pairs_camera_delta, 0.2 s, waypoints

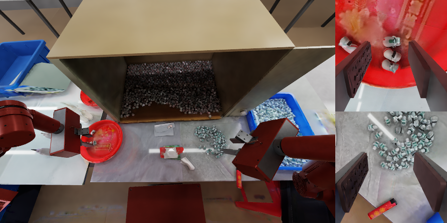R 227 126 431, -17 26 95, 71 -63 30, 46. L -359 134 543, 2 45 89, 33 84 -43, 38. Base. Camera 589, -2 -45 -89

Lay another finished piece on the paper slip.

R: position x=+0 y=+0 z=+0 grip=+1 | L: position x=+1 y=+2 z=+3 rotation rx=+0.0 ry=-1.0 rz=-2.1 grip=-1 | base forward=+0 left=+0 turn_left=+0.0
